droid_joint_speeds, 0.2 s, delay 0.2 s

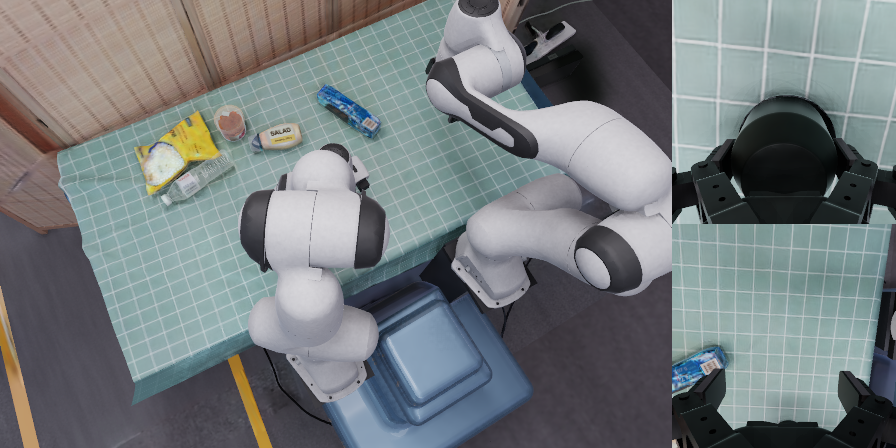R joints 0 -41 -1 -154 0 112 45, 322 -256 309, -2 0 -100, -100 2 2, 85. L joints -37 6 2 -162 1 169 7, 304 44 41, 1 0 -100, -100 -5 -1, 70. Camera -103 253 1368, 26 -14 -96, -47 -88 0

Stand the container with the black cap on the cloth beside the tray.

[0.00, 0.00, 0.00, 0.00, 0.00, 0.00, 0.00, 0.00, -0.01, -0.01, 0.01, 0.01, -0.01, -0.02, 0.00, 0.65]
